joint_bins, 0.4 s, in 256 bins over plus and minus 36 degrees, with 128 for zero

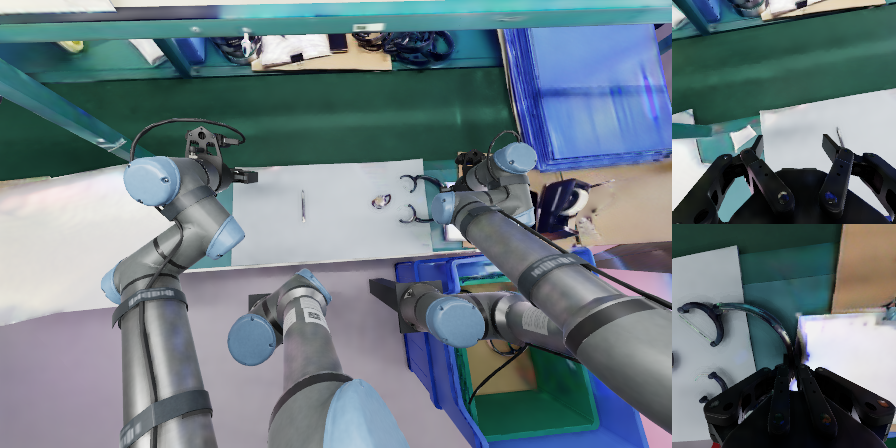R joints -91 -93 -137 -40 90 4, 367 -387 30, -1 0 -100, -10 -99 0, 10. L joints -55 -72 -137 -42 72 41, 439 298 184, 43 -7 -90, -18 -98 -1, 88. Camera 166 53 799, 17 -4 -98, -7 -100 3

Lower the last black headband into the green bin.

108 163 133 87 128 108 1 128 128 128 128 128 128 255
